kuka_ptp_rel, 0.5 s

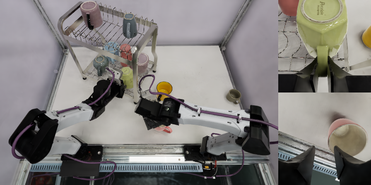R joints 70 82 64 -55 17 43, 123 -45 131, 39 19 -90, 41 -91 -1, 39. L joints -33 78 29 30 -3 -5, 331 103 128, 83 -46 -32, -47 -88 6, 13. Camera -126 2 848, 50 2 -87, 0 -100 -2

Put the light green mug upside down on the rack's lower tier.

R: PTP_REL {A1 -0.33, A2 0.89, A3 -3.32, A4 4.09, A5 -0.12, A6 -0.25}
R: GRIP(40.0)
L: PTP_REL {A1 -0.25, A2 7.07, A3 3.64, A4 1.30, A5 -0.05, A6 2.15}
L: GRIP(0.0)
